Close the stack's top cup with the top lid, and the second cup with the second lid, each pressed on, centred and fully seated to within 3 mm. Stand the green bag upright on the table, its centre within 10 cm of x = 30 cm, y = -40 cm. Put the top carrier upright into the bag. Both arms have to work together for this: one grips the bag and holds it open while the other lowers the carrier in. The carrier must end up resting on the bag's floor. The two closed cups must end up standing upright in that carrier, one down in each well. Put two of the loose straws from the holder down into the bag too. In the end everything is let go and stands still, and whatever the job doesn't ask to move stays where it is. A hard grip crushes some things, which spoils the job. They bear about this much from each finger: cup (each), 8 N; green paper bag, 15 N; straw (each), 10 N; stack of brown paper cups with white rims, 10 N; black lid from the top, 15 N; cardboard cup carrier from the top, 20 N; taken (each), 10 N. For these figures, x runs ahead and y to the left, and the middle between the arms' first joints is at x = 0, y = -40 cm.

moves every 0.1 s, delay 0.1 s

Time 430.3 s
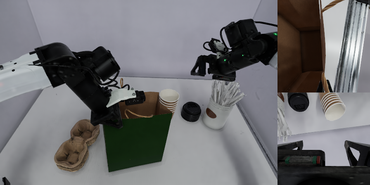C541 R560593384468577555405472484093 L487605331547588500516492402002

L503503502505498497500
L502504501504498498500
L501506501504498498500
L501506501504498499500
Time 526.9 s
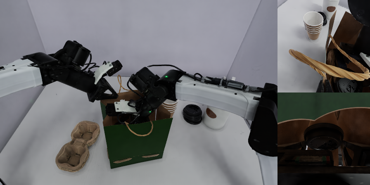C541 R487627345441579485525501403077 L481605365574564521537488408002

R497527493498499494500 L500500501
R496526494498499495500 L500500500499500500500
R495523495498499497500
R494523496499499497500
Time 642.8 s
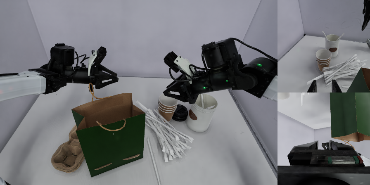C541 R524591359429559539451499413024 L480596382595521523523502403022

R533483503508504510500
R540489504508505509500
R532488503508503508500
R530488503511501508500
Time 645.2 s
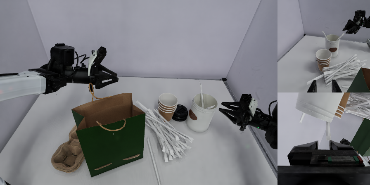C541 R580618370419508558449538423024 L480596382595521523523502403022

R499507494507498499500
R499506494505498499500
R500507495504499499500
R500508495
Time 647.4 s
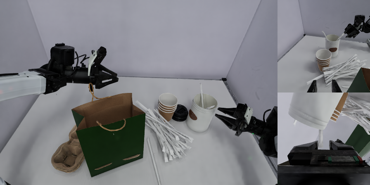C541 R577624368417505555453544424024 L480596382595521523523502403022

R492494514
R491493515
R491492515
R491490516503502501500
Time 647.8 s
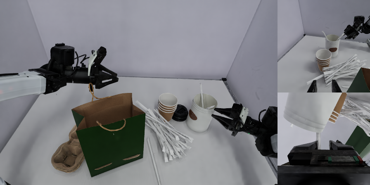C541 R575626369417506555453544423024 L480596382595521523523502403022

R491490516503502501500
R493490515503502501500
R495488513503502500500
R498488512504502500500
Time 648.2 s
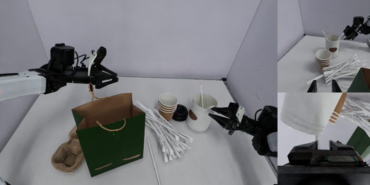C541 R573626371417506555452543423024 L480596382595521523523502403022

R498489510503501500500
R497489510503501500500
R497489510503501500485
R498491508503501500485
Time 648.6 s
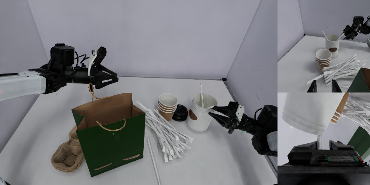C541 R573625372417505556452544424022 L480596382595521523523502403022

R499495505501501500490
R500498502
hold
hold
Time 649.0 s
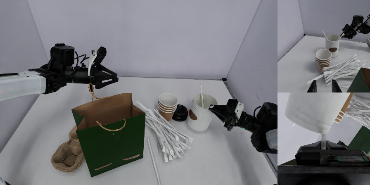C541 R572623374418505556451546425008 L480596382595521523523502403022

hold
hold
hold
hold
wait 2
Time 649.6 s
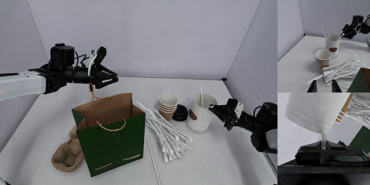C541 R572624374418505557451545425008 L480596382595521523523502403022

hold
hold
hold
hold
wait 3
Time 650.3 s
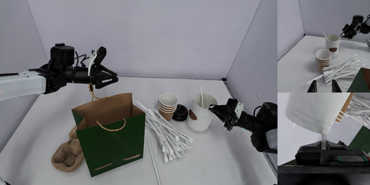C541 R572624374418505557451545425008 L480596382595521523523502403022

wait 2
R499500501500500500508
R498500501500500500508
R498500501500500500506
R498501501
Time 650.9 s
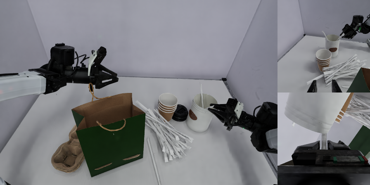C541 R572623374417505556452545425015 L480596382595521523523502403022

R500501501500500500491
R500501501500501500491
R501501501500501500495
R501502501
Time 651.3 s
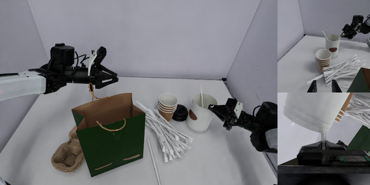C541 R571623374417505556452546425005 L480596382595521523523502403022

R501502501
R501502501
hold
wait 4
R500502500
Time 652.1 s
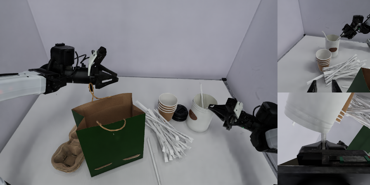C541 R572623374418504557451546426005 L480596382595521523523502403022

R500502499
R500502499
R500502499
R500502499
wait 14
R500493496
R501486492
R502476489
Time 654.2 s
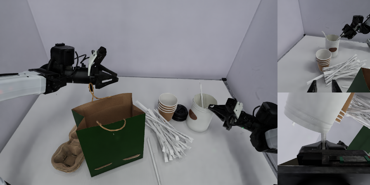C541 R572623374418505557451546426005 L480596382595521523523502403022

R502468487499500501500
R503461487497501502500
R506459489494503503500
R508456491491505504500
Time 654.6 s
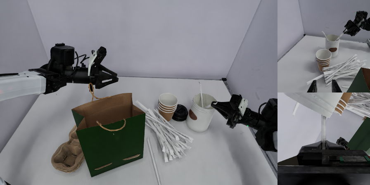C541 R571615370418504557451545426005 L480596382595521523523502403022

R510451494491506505500
R512448498489508506500
R514448501487511507500
R517448506484514509500
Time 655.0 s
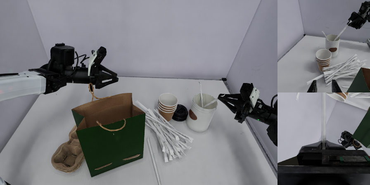C541 R573601367420504560446539425005 L480596382595521523523502403022

R519448510482517510500
R522448515481520511500
R524448517480521512500
R527452515479522512500
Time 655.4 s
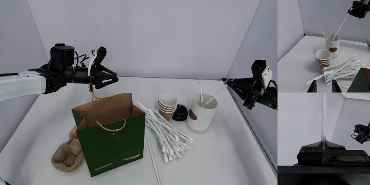C541 R577586371428508569434523429005 L480596382595521523523502403022

R528456511479522511500
R533472502478523510500
R536487496477523509500
R539503487476522508500
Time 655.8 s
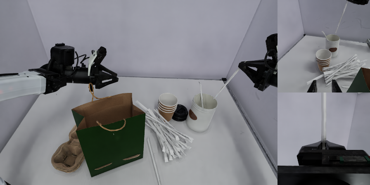C541 R584573374442515580420505440005 L480596382595521523523502403022

R539507480477521506500
R535506476479520504500
R531505473481519502500
R526507474481518501500
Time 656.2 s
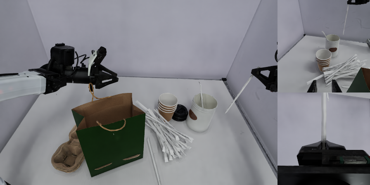C541 R596579371458533584409486460005 L480596382595521523523502403022

R525511476481518500500
R521514479481519499500
R520517482480519498500
R517521485480519496500
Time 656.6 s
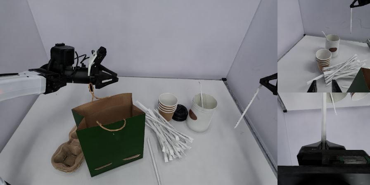C541 R603585365471551581404479480005 L480596382595521523523502403022

R516522488480518495500
R512524490480517495500
R513522491480518495500
R513522492481518494500
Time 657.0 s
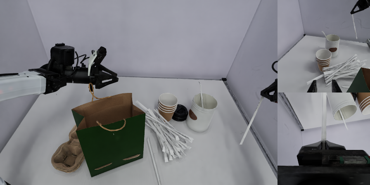C541 R606596362485570570402479500005 L480596382595521523523502403022

R513522492481518494500
R513524492480517495500
R512525492480517496500
R511529493480515497500
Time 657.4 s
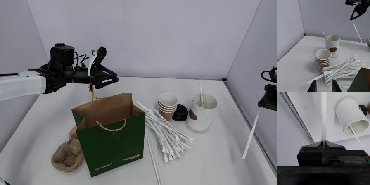C541 R608607360497585552403485518005 L480596382595521523523502403022

R507532493479513498500
R505519495486509498500
R503522496486507499500
R501524496487505500500
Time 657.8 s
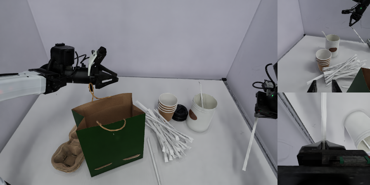C541 R610619358502595532406492532005 L480596382595521523523502403022

R500524497488504501500
R498532497485503503500
R496537496484503504500
R496537495484502504500
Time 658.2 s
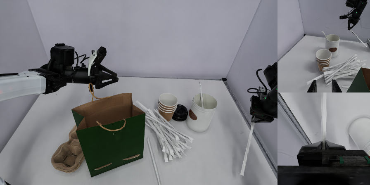C541 R610628358502598519407495537005 L480596382595521523523502403022

R495540495483502505500
R494540497483502506500
R494536499485502506500
R493538500486502506500
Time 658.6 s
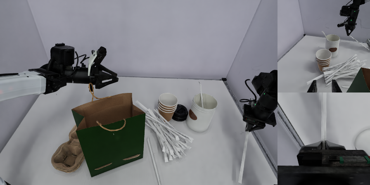C541 R610641357499600499408499539005 L480596382595521523523502403022

R494533501489502506500
R494529502491502505500
R495518501495501504500
R495514502498501503500
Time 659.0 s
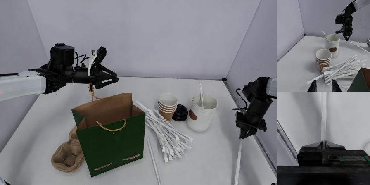C541 R609653357495599486409501541005 L480596382595521523523502403022

R496511502
R496513500
R496512499
R497510499
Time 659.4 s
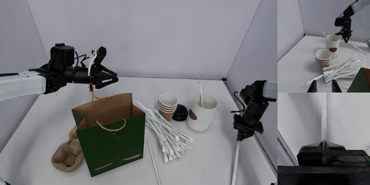C541 R608658358494599485409501542005 L480596382595521523523502403022

R497508500
R497508500
R497509500
R497510500
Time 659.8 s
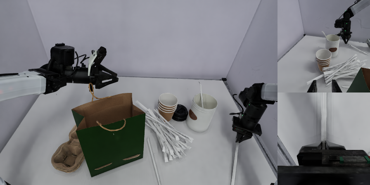C541 R608661358494599485409500542005 L480596382595521523523502403022

R497508499
R497505499
R497502499
R497500499
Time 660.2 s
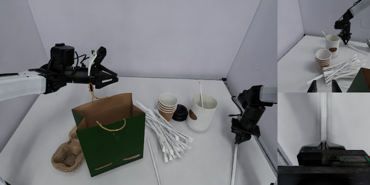C541 R608663358494599485409500542005 L480596382595521523523502403022

R497500499
R497499498
R497499498
R497499498
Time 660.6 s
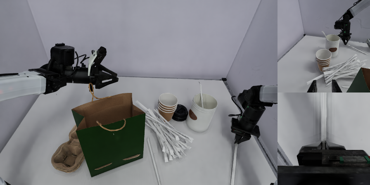C541 R608663358493599486409500542005 L480596382595521523523502403022

R498499498
R498499498
R499499497
R499499498
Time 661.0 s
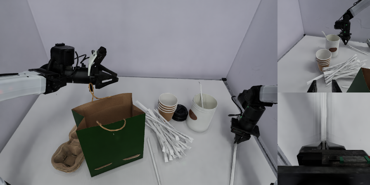C541 R608663358492599486409499542005 L480596382595521523523502403022

R500499498
R500499498
hold
hold
hold
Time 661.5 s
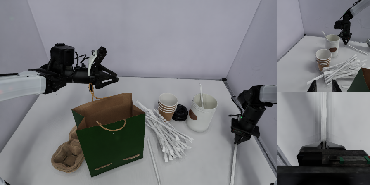C541 R608663357492599485409499542005 L480596382595521523523502403022

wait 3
R500506501
R500511501
R500511501
R500509501
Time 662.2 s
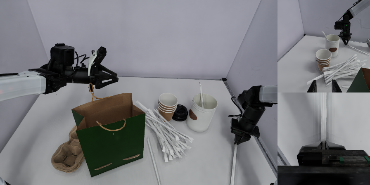C541 R608664357492598484409499542005 L480596382595521523523502403022

R500505502501500500520
R501503503501500500520
R500503503501500500514
R500503503
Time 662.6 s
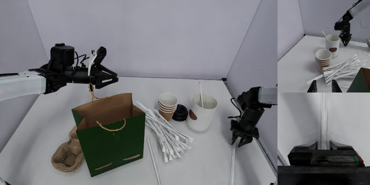C541 R608665357492598483409500542024 L480596382595521523523502403022

R500502504
R500502503
R500501502
hold
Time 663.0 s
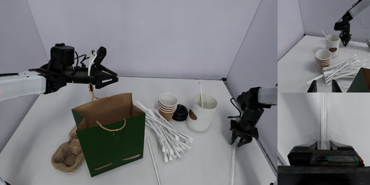C541 R608666357492598484409499542024 L480596382595521523523502403022

R500482500
R500465500
R499446502503497499500
R498430506507495499500
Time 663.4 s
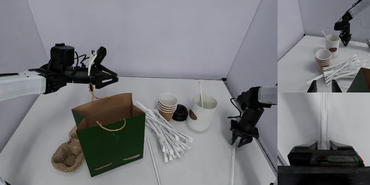C541 R608664357492598482409500542024 L480596382595521523523502403022

R494423508514490498500
R491425507517486497500
R489434505519482496500
R490442506520481495500
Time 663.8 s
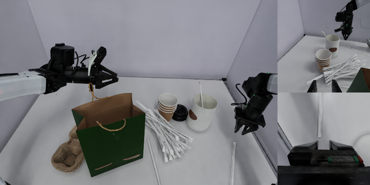C541 R605646360493600494407496535024 L480596382595521523523502403022

R491446510521480494500
R492447513523480494500
R491447518525480493500
R489447521526480493500
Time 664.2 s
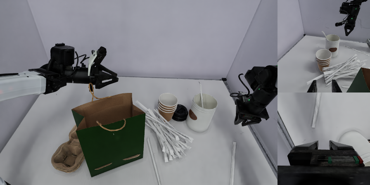C541 R601634361495599510402493518024 L480596382595521523523502403022

R486449527528480494500
R483450534529480494500
R479454540530481495500
R475456544530482496500
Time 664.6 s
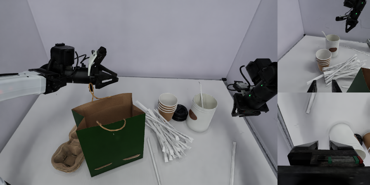C541 R595625366493596527400494498024 L480596382595521523523502403022

R481462539526486497500
R480464542526488498500
R477466544526489500500
R472467547526489500500
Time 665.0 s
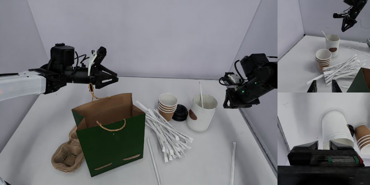C541 R588620374490591541401496483024 L480596382595521523523502403022

R469471550526488501500
R471477550524490501500
R474480548522491501500
R478480541519492501500
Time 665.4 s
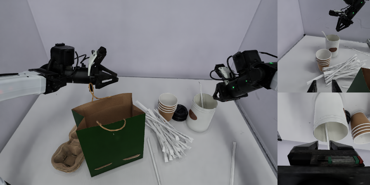C541 R580618384484583553404499473024 L480596382595521523523502403022

R483484535516494501500
R488487530513496501500
R491488526511497501500
R492489523510497501500
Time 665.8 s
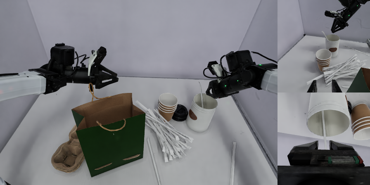C541 R576619391481579558405500469024 L480596382595521523523502403022

R492488520510497501500
R492487519510497501500
R492488519509498501500
R493490518508498500500
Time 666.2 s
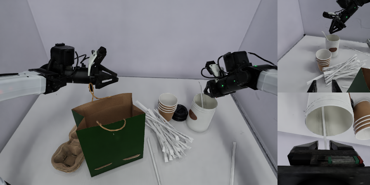C541 R575621394481578560405501468024 L480596382595521523523502403022

R494491516508498500500
R495487514508498500500
R496483513508498501500
R497484512508498500500
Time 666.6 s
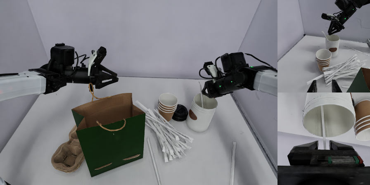C541 R574622396480578560405501468024 L480596382595521523523502403022

R497484511508498500500
R497484511508498500500
R497485510507499501500
R498487507505499501500
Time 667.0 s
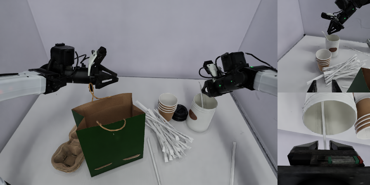C541 R573621397480576562406502467024 L480596382595521523523502403022

R498490505503500501500
R499492503
R499494502
R499497500
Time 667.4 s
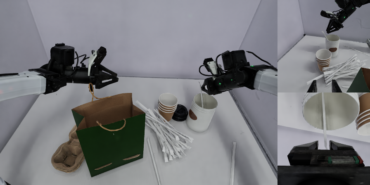C541 R573619399479574564406503467024 L480596382595521523523502403022

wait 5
R499506504
R498511508
R497514510
R497514509
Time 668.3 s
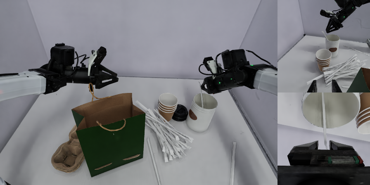C541 R573619399479573565406503466024 L480596382595521523523502403022

R497512509
R498508509
R498508510
R498510511
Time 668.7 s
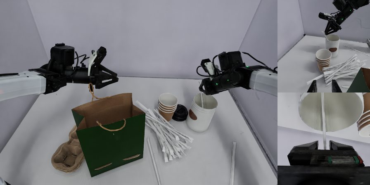C541 R572622401479574564406502466024 L480596382595521523523502403022

R498510511
R497509511
R498505508
R499503506
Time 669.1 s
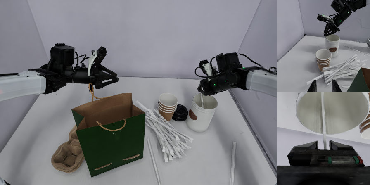C541 R571625403479574563406502466024 L480596382595521523523502403022

R500501505
R500501504
R500501504502501500483
R500502504501501500483
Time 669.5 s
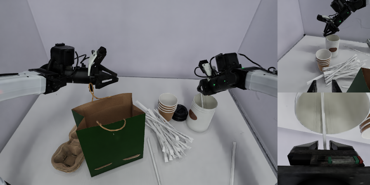C541 R571625404479574564406502466021 L480596382595521523523502403022

R500502503501501500489
R501504501
R501504500
R501504500
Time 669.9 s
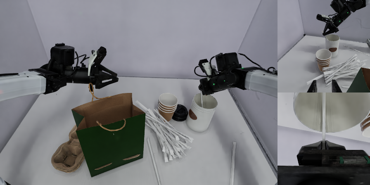C541 R571624405479573565406502466005 L480596382595521523523502403022

R501504499
R501504499
R501504498
R501504498
